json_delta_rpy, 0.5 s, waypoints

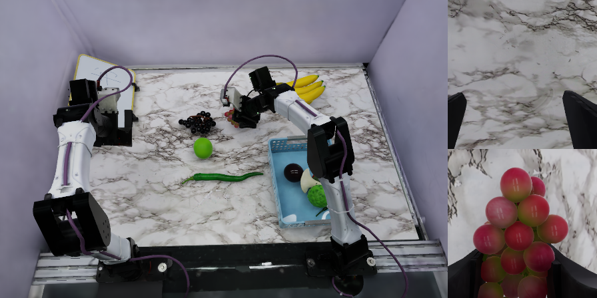R 494 -37 46, 22 60 -77, 98 -12 18, 47. L 333 355 173, 46 -2 -89, -3 -100 1, 89. Camera -145 47 964, 49 -2 -87, -3 -100 0

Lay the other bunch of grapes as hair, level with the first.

{"right": {"position": {"x": -7.8, "y": 4.5, "z": -16.6}, "rotation": {"roll": 1.1, "pitch": 2.1, "yaw": 1.9}, "grip": 0.04}, "left": {"position": {"x": -0.2, "y": -0.2, "z": -0.1}}}
